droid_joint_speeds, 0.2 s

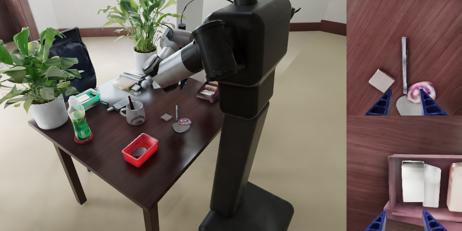R joints -35 -84 58 -118 -72 51 -53, 268 -290 102, 12 19 -98, 16 -97 -17, 42. L joints -62 11 -51 -88 46 100 70, 327 -65 152, 8 -11 -99, -81 -59 0, 34. Camera -315 841 843, 47 -63 -62, -81 -59 0

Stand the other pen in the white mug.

[0.00, 0.00, 0.00, 0.00, 0.00, 0.00, 0.00, 0.60, -0.01, -0.05, -0.22, 0.25, 0.05, -0.28, 0.03, 0.67]
